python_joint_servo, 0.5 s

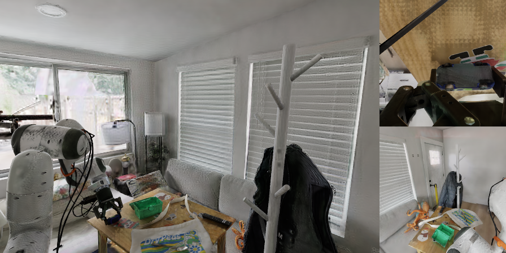R joints -16 6 63 -131 -34 100 152, 350 198 15, 6 -65 -76, 100 7 1, 68. Camera -49 -738 623, 70 71 -13, 71 -70 2
arm.servo_j([-0.273, 0.105, 1.106, -2.283, -0.589, 1.744, 2.646])
arm.gripper.move(0.068)

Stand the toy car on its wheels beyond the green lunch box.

arm.servo_j([-0.275, 0.139, 1.109, -2.263, -0.607, 1.726, 2.641])
arm.gripper.move(0.087)
